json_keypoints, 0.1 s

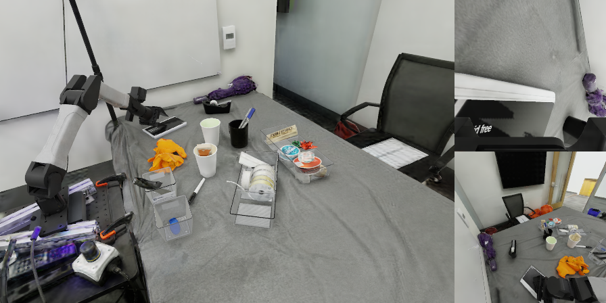R 459 449 45, 54 49 -68, 48 48 73, 45. Camera 260 -734 623, 34 75 -56, 90 -44 -6
{"arm": {"points": [394.2, 390.4, 126.5, 443.6, 433.3, 20.7, 475.2, 464.9, 68.5]}}

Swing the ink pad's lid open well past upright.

{"arm": {"points": [354.5, 397.5, 122.2, 398.5, 439.8, 13.7, 432.2, 472.4, 60.2]}}
